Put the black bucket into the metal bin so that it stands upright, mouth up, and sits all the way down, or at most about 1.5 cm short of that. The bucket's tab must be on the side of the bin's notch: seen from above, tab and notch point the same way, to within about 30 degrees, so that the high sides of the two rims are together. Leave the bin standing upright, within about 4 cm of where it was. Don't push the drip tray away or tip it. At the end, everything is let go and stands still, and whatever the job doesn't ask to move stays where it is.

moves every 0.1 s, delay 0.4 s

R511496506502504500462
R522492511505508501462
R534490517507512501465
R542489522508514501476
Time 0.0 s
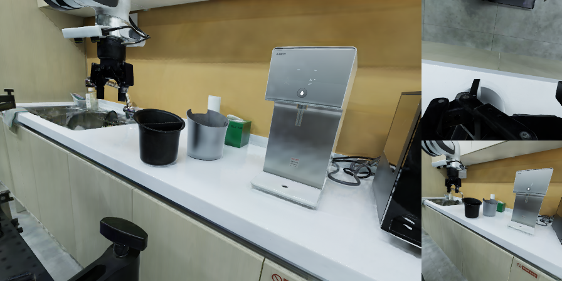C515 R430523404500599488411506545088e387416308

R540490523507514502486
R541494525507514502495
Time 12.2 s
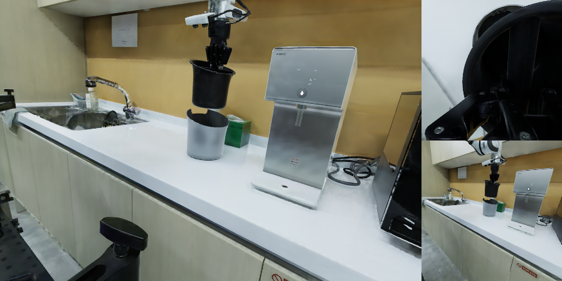C515 R505495450503599512448491585028e425438351

hold
R498498500
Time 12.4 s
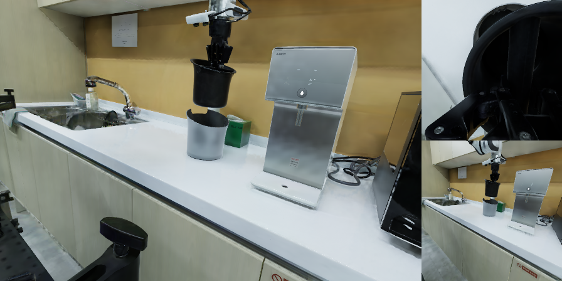C515 R505494450503599512448491585028e426439351

R498498500
R498499500
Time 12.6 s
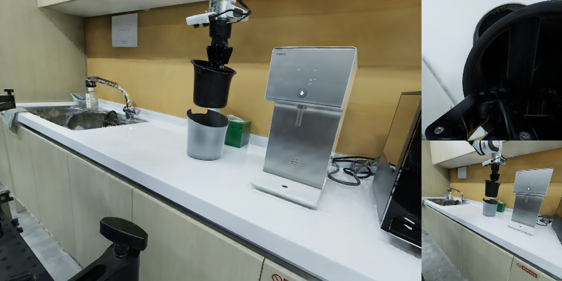C515 R505495450503599512448491585028e426439351

R498499500
R498499500
hold
R499509501
R499519501500499500490
R500534501
R501546502
R501539502
R501541501
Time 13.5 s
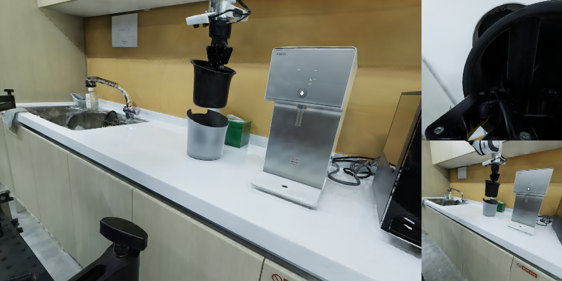C515 R505495451503599512448491585028e426439352

R501542500
R501535500
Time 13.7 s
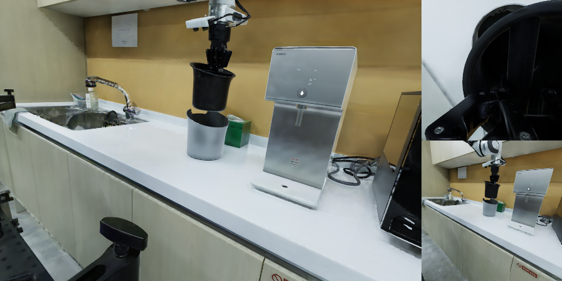C515 R505499451502599511448491585028e426439352

R501539499
R501543499
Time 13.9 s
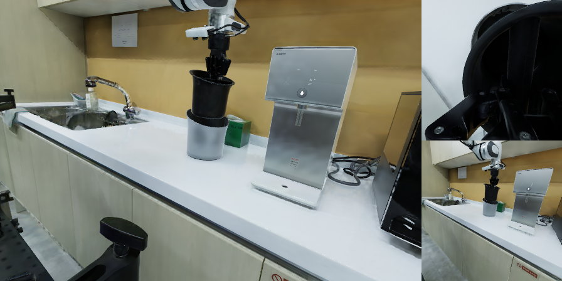C515 R505505451502599511448492585028e426439352

R500535499
R500538499
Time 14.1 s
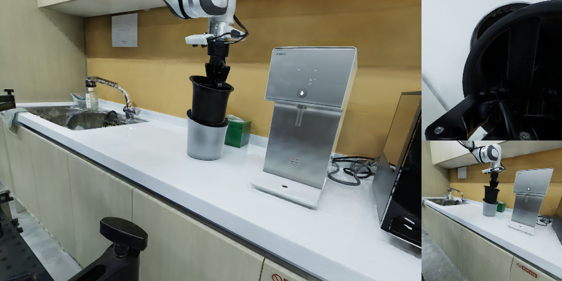C515 R505509451502599511448492585028e426440352

R500536499
R500531499
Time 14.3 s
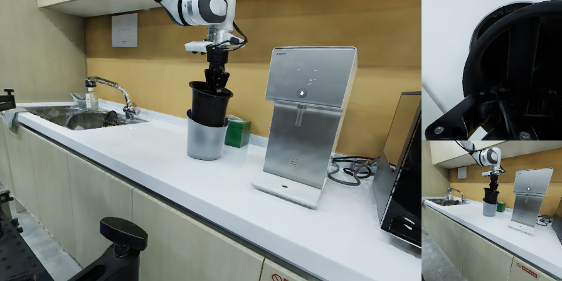C515 R505516451502599511449492585028e426440353

R500529499
R501525499
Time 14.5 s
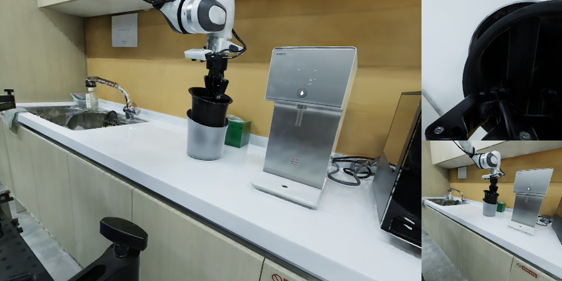C515 R505521451502599511449492586028e427441353

R501522499
R501517498
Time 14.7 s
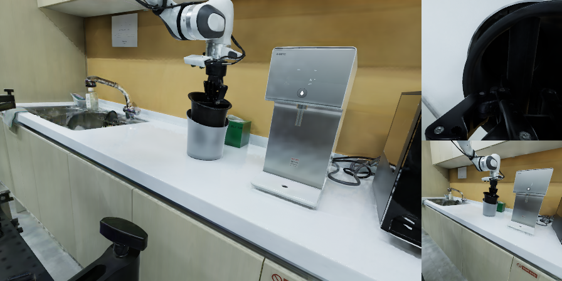C515 R505526451502599511449492586028e427441354

R500515498
R500514499
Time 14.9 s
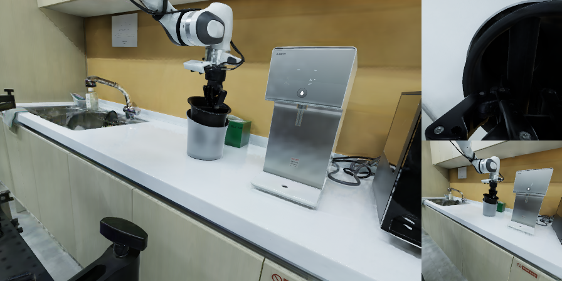C515 R505530451502599511449492586028e427442354

R500514499
R500513499
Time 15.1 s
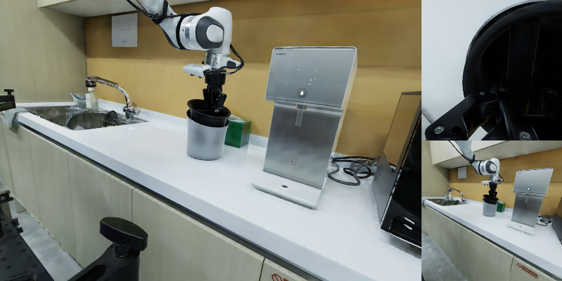C515 R505533451502599511449492585028e428442354

R500513499
R500512499
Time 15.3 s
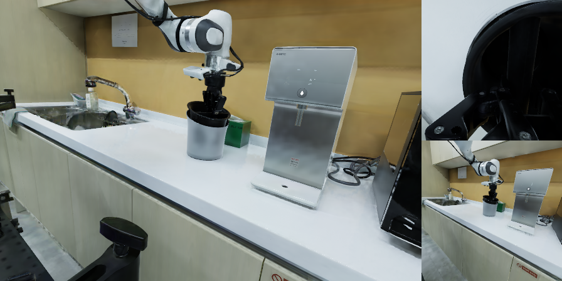C515 R505535451502599511449492585028e428443355

R500511499
R500509499
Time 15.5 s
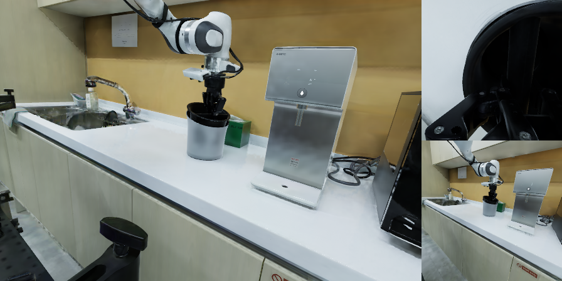C515 R505536451503599511449492585028e428443355

R501508499
R501506499
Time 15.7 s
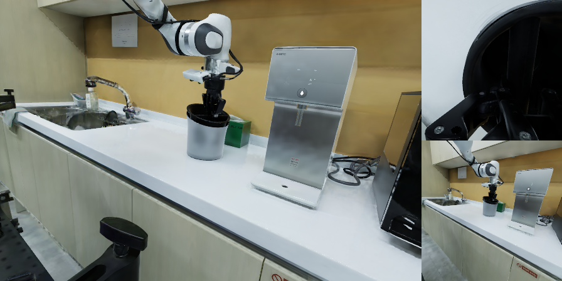C515 R505537451503599511449492585028e428443355

R501505499
R501505499
